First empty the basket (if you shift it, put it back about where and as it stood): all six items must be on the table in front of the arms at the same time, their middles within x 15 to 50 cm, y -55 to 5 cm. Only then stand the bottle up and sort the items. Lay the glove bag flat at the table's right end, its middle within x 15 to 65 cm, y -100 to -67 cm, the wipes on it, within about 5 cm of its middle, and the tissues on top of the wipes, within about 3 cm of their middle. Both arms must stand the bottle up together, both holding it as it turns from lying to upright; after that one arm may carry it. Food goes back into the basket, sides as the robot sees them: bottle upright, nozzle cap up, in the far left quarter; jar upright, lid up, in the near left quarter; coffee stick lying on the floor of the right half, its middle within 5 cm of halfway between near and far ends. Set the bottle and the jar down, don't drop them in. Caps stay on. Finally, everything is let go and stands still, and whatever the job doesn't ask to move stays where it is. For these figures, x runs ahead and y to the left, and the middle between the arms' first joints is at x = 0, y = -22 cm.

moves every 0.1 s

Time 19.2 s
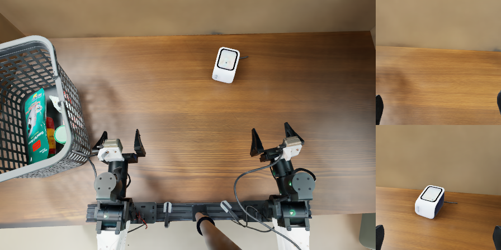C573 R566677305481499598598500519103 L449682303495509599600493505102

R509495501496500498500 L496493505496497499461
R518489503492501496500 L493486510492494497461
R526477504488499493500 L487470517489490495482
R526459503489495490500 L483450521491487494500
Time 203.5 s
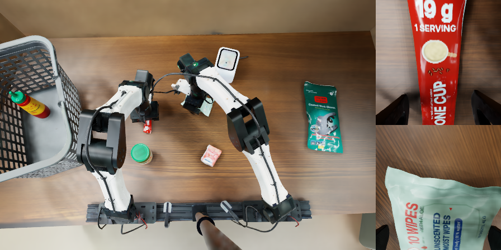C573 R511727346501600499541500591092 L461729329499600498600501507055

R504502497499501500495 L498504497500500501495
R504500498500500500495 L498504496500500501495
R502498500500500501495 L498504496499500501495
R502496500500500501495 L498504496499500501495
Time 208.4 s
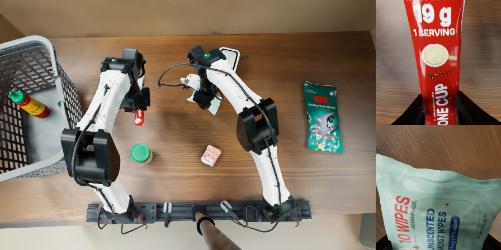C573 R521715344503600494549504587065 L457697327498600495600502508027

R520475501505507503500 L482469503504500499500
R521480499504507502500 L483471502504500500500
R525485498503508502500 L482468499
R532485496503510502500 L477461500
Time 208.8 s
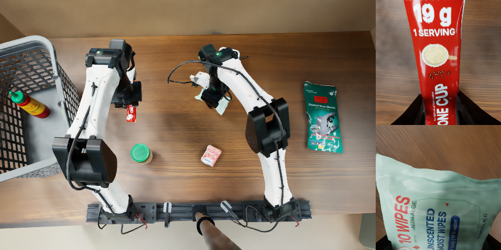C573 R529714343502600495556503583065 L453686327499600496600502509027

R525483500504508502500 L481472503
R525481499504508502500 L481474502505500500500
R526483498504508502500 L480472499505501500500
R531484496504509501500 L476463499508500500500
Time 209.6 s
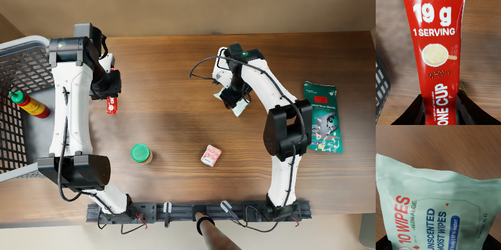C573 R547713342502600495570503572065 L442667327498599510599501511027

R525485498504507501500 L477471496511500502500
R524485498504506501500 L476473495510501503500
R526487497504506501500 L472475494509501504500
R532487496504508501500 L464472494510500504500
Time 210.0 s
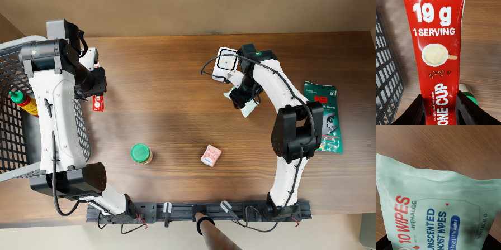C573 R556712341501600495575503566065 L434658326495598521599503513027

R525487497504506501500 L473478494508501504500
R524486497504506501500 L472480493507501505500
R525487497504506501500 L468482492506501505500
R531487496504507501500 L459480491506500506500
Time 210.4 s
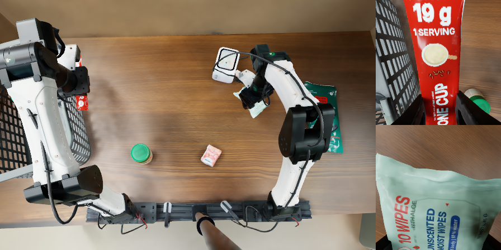C573 R564712341501600494581503559065 L424652325490596528599506515027

R524487497504505501500 L469485492505501505500
R524487497504505501500 L469489492503502505500
R526488496504505501500 L465492491502502505500
R532488496504506501500 L456492491502500506500
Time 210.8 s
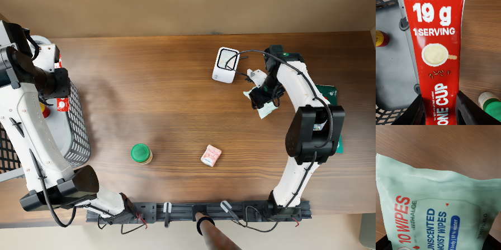C573 R574712340500600494585503552065 L413647322484593532598511517027

R524488497504504500500 L468497494500501504500
R523488497504504500500 L468503495498502504500
R525488496504504500500 L463510495496502503500
R531488495504506500500 L454514493494500503500
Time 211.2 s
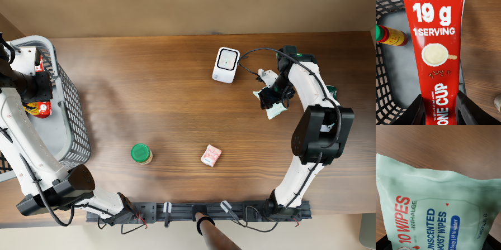C573 R582712339500600494589503545065 L403646319479592532597516519027

R525488496504504500500 L466513497495501501500
R524488497504504500500 L468518497494502500500
R525488497504504500500 L467524495493502499500
R531488496504505500500 L460529493491501498500
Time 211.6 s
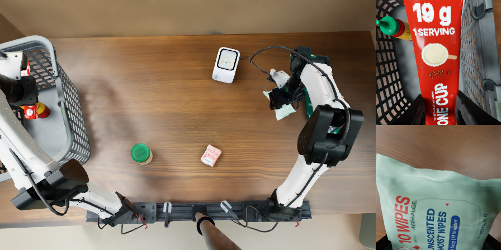C573 R591712338499600494592503538065 L393649316477594527596518519027

R524488497504504500500 L470525497493501498500
R524488499505504500500 L476531499492502496500
R526488499504504500500 L480537498491502494500
R532489499504506499500 L477546496489501491500
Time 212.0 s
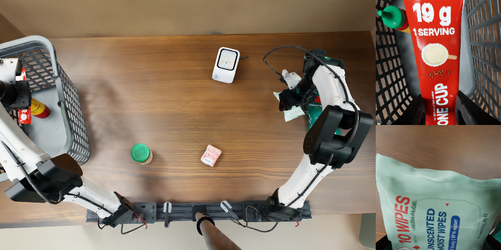C573 R600712336499600495595503531065 L386656315480596520597517518027

R524489502505504499500 L482540497491500492500
R524490503504504499500 L488545498490501490500
R527492502503504500500 L494548498489501489500
R534493502503506500500 L495556498487500487500
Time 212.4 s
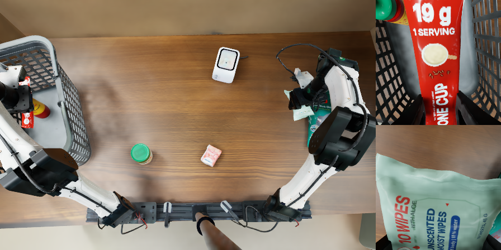C573 R607710336500600497597501525065 L383664315485598513598513517027

R537498498502507500500 L496562498487500487500
R535500498501507500500 L498562497488500488500
R534500499501507500500 L499559497490500490500
R534500499501507500500 L500558497493499492500
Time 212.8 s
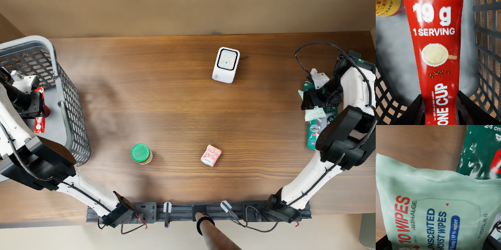C573 R620711335499600498599501513065 L383682315495600501599505515027

R534500498501507500500 L501559496495499494500
R534500498501507500500 L503559495496499495500
R523499500502504500500 L504542493497499495500
R519501500502503500500 L504537493498499496500
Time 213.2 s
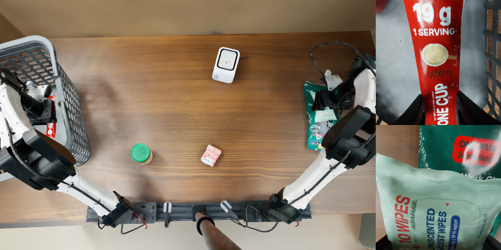C573 R630711334499600498600501505065 L383697315498600498599503515027

R518502501502503500500 L503541495
R520504501501503500500 L505545494498499497500
R519508500501504500500 L506542493498499497500
R516509500501503500500 L504538493498498497500
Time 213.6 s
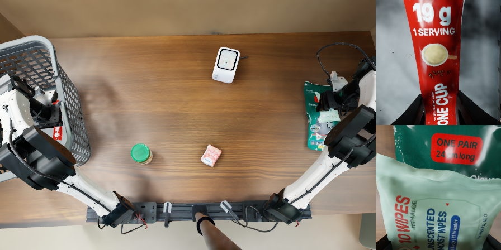C573 R635714333499600497600501500065 L383708316497600499599503516027

R511506500 L505530492498498496500
R509507502 L505529492498499496500
R508507504 L504530493498499496500
R507509503 L504530493497499496500
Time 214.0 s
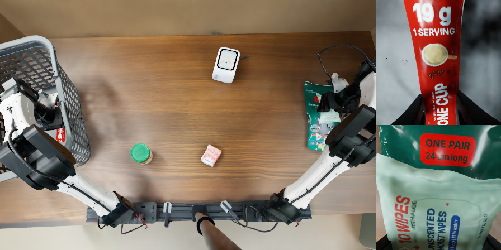C573 R637716334499600498600501499065 L383712316496600500599504516027

R504509500 L504526492497499496500
R503509499 L505527492497499495500
R502509498 L505527492497499495500
R501511497 L505528492497499496500
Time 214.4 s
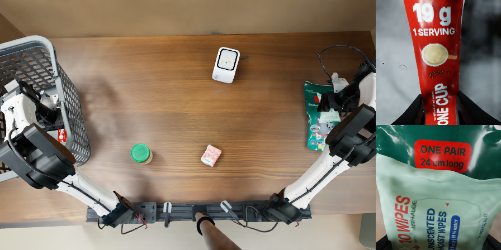C573 R638718335500600499600500499065 L383715316496600500599504516027

R500513496 L505528491497499495500
R499514494 L505528491497499495500
R499513494 L505526491497499495500
R499511494 L506523491497499495500
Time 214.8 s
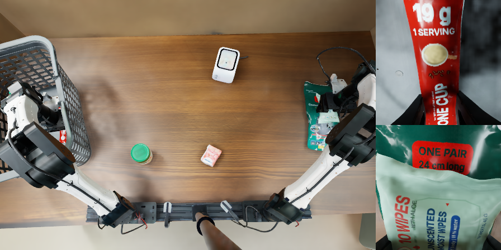C573 R638720335500600499600500499065 L383718316496600500599504516027

R500508495 L506521491497499496500
R500507495 L505519492497499496500
R500507495 L505518491497499496500
R500507495 L505518492497499496500
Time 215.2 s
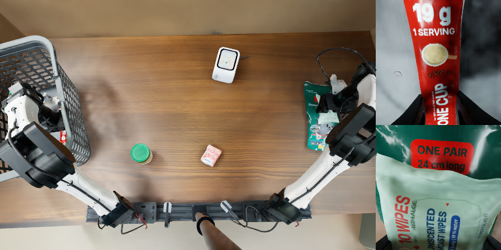C573 R638720334500600499600500499065 L383719316496600500599504516027

R499506496 L505518492497499496500
R499503498 L504515493497499496500
L502509496499499497500
L501503499
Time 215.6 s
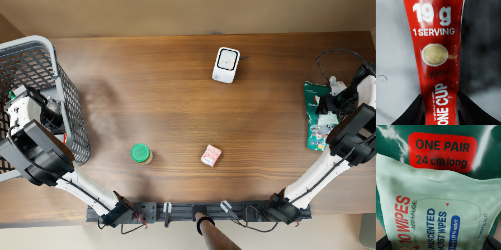C573 R638721333499600498600501499065 L385723314499600497599501516027

hold
hold
hold
hold
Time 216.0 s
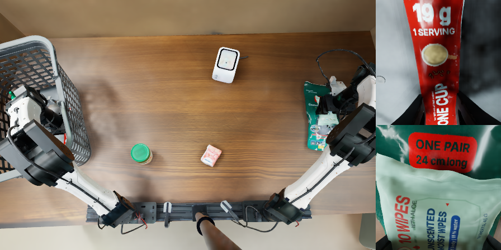C573 R638721333499600498600501499065 L385723314500600497599501516027

hold
R499500501500501501530 L500500500500500500516
R499500500500501501530 L500500500500500500516
R500500500500501500514 L499500499500500500508
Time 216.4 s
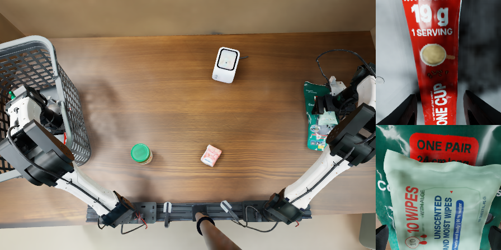C573 R638722333499600498600501499094 L385723314500600498599500516042

hold
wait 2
R500489500 L499486499
R500478500 L499472499
R496472500501502499495 L497458501
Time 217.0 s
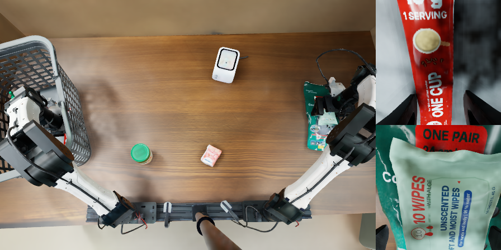C573 R637721332497600495600503499093 L386721312504600494599497517042

R494468504504502497495 L493446507505501504500
R491468503504503497495 L492446509507501506500
R484467500505503497495 L493441507508501506500
R476470497504504497495 L493438506508502505500
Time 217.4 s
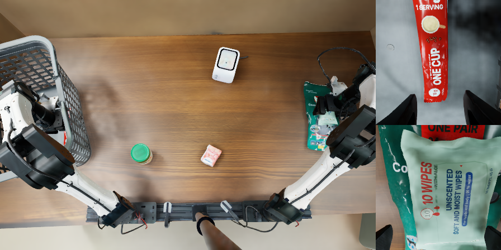C573 R634717330496600495600503495086 L386710312504600494598497517042

R471474496504504497500 L494435505509502505500
R479479500504503497500 L494448506509502505500
R478481498504504497500 L496447505509503505500
R474484495504505497500 L498445503507503504500
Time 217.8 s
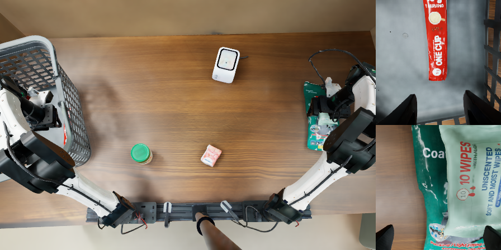C573 R628715328497600495600503492085 L385699311503600497598498517042

R467484493504505498500 L498438502508503505500
R475483498504504497500 L497449504509503505500
R476483497504504497500 L499449503510503506500
R474485495504505497500 L501445501510503506500
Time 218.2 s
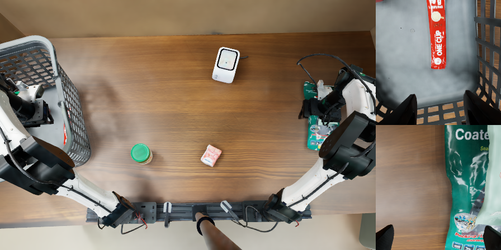C573 R619714325497600495599502488085 L384688311502600500599498517042

R468485492504505498500 L501437500511503507500
R476485497505504498500 L500447501510503507500
R476485497505505498500 L504447500512503509500
R474486495504505498500 L509447498514503509500
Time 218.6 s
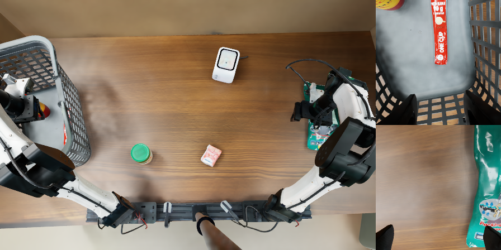C573 R610714321497600495599502484085 L383675311497600507599502516042

R467485492503505498500 L512439497516503511500
R476485497504504498500 L511447498514503509500
R477486497505505497500 L518450497513503508540
R474487494505506498500 L526455497512504507540
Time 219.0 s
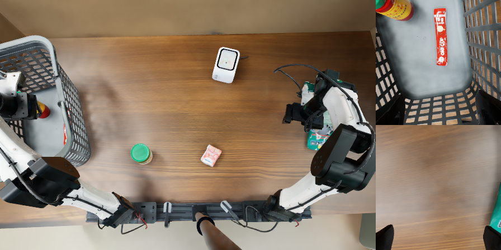C573 R602712319497600495598502481085 L385664310491598517599507516063

R468487491504506498500 L532452496512504507531
R477487496504505498500 L528461497510503505513
R477488496504505498500 L536470499508503502506
R474489493504505498500 L542477499507503500500
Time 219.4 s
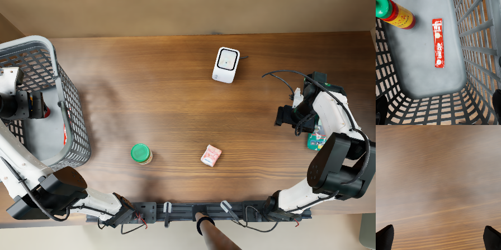C573 R593711315498600495597501476085 L393653309485595526598511515094

R468488491504505498500 L551477498507503500500
R477487496504505498500 L540478497507502500500
R478488495504506498500 L540482497506501499500
R474490492503506499500 L543489496504501497500
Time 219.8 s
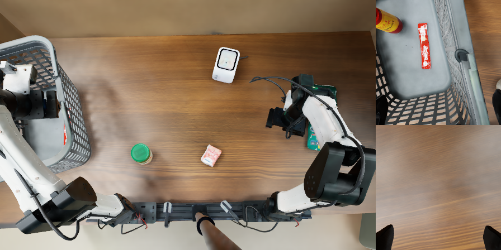C573 R586710313498600496596500473085 L403649309486594531599510513094

R468489489503506499500 L551492497503502496500
R477489493504505499500 L538490496503501498500
R478489492504506499500 L538493494502500498500
R475490490503506499500 L541499492500500497500
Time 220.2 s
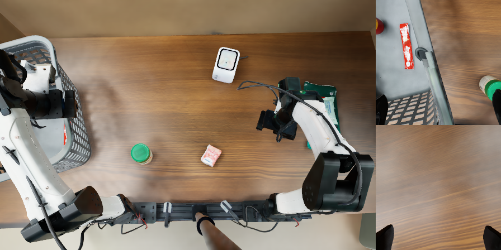C573 R576709309499600496595500469085 L417650309491594532599506511094

R468490488503506499500 L548502490499500496500
R477491491503505499500 L534499491
R478491491503506499500 L531502489499499499500
R475491490502506499500 L532509487496499499500
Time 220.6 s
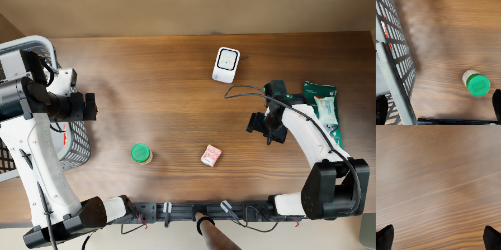C573 R567708307499600497594500466085 L429653307496596528600501509094

R469490487503506499500 L538514486495500498500
R479491490503506499500 L526507489
R479492490503507499500 L522510488
R476493489502507499500 L523515487505499502500
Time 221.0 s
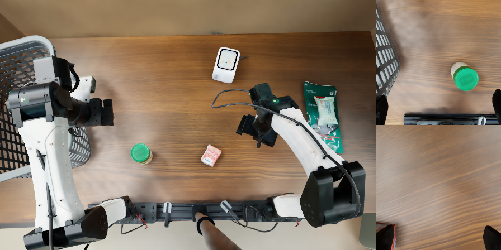C573 R558707304499600498593500463085 L438660305499597523600499509094

R470493486502506499500 L528521483506500502500
R479493489502506499500 L519512486505500502500
R480494489503507499500 L515515486505499502500
R477496489503507500500 L514522487505499503500
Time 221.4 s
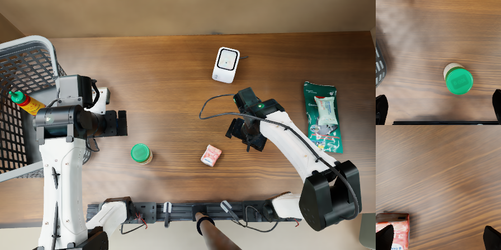C573 R550708300500600497591499459085 L445668301499596527600499508094

R471496487503507500500 L518529482504500502500
R480495490503506500500 L512518486504500502500
R479497491503507500500 L510518487504500502500
R476500491503507500500 L511523488506500502500
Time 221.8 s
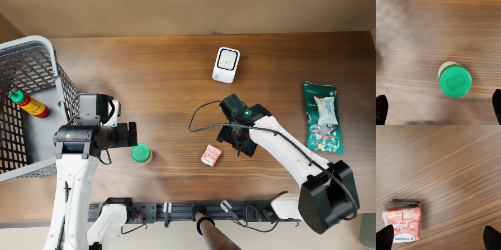C573 R542708296500600497590499456085 L450678297499595530600499507094

R470502490503506500500 L513531484505501502500
R480502493502506499500 L509520487504500502500
R481504493501506499500 L508520488504500502500
R480504494502506499500 L509521490505500502500
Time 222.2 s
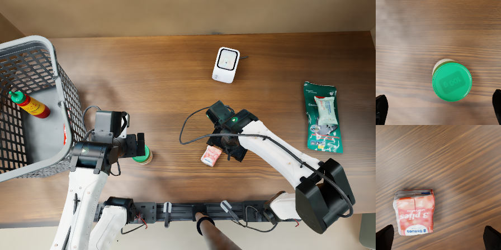C573 R534709293500600497588498452085 L454688293499594533600499506094

R478504494503505499500 L510523487504500502500
R480503496503505500500 L508519490504500502500
R487500499503504500500 L504510494504499502500
R489499500503504500500 L503507495504499502500
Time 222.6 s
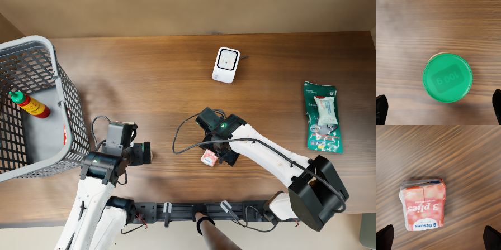C573 R529711290501600497586498449085 L456696290499594534600499506094

R488499501503503500500 L503506497505500502500
R487499501503502500500 L503506496504500502500
R488498502503502500500 L502505497504500502500
R488496503504501501500 L502503498504500502500
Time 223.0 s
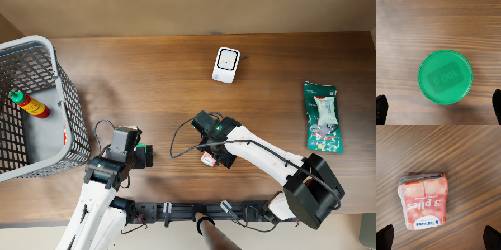C573 R527713289502600496585496447085 L457699288499593536600499506094

R488496504504501501500 L502503498504500502500
R488495505504501501500 L502503498503500502500
R488495505504501501500 L502503498503500502500
R489494506504500501500 L501500500503501502500
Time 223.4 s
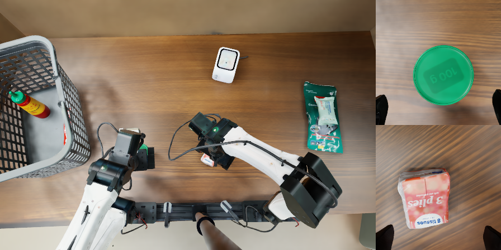C573 R526714288502600495584495446085 L458702287498593536600500506094

R490493507505500502500 L501497501504501502500
R491493507505500502500 L500495502504501502500
R492493507505500502500 L500495501503501501500
R493493506504499501500 L500496501503501501500
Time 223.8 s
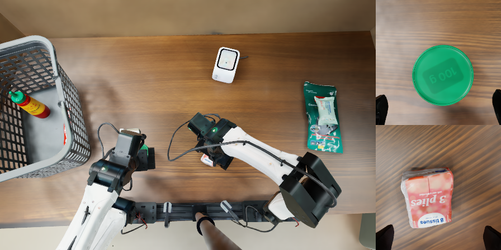C573 R525714288502600496584496445085 L458702287498593537600500506094

R494493506504499501500 L500496501503501501500
R495493506504499501500 L500497501
R498495505503500500500
R499496504
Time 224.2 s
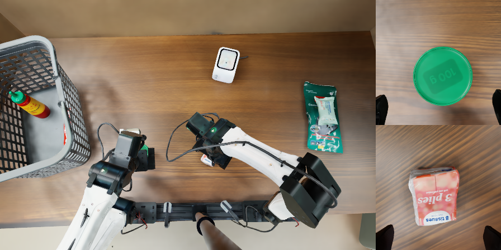C573 R524713289501600498584498446085 L458701287497592539600500505094

R499497503
R500498501
hold
hold
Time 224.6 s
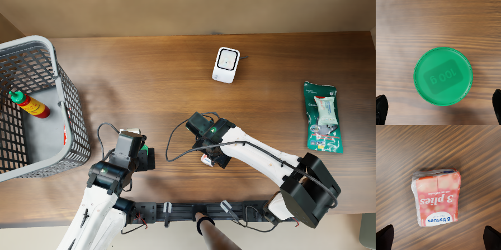C573 R524713289501600499584498446085 L458701287497592539600501505094

hold
R501508502 L501510503
R502518503 L502521507500500501500
R504526502499499500500 L501528506
R512535495496499497500 L500531504497499502500
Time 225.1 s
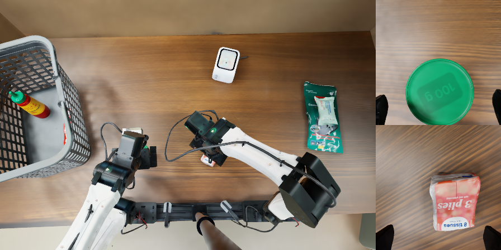C573 R520715292496600504584506446085 L459707291498591542600500505094

R515538492494499495500 L499529502496499502500
R515537491494499495500 L499527501497500501500
R513530491494499495500 L499520500
R514526490494499495500 L498514499
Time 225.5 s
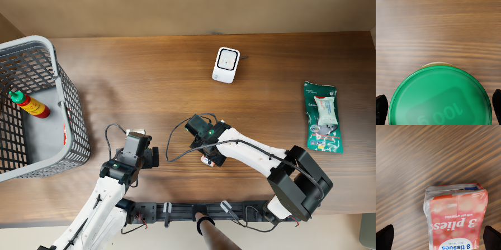C573 R521722293497600503584504446085 L460715291497591540600501505094

R513521490495499496500 L498508500
R513518490495499496500 L498506499
R513516490495499496495 L499505499498500500495
R513515491495499496495 L499504499498500500495
